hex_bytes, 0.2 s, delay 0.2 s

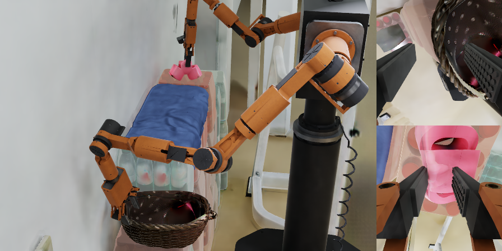R -4 952 2399, -8 99 15, -16 -16 98, 27. L -178 1105 1504, 20 92 34, 45 -39 80, 56. Camera 1264, 0 47 88, 100 0 0

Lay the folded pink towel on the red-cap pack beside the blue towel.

80480E7E97F78147FD49C80080080080080080032C
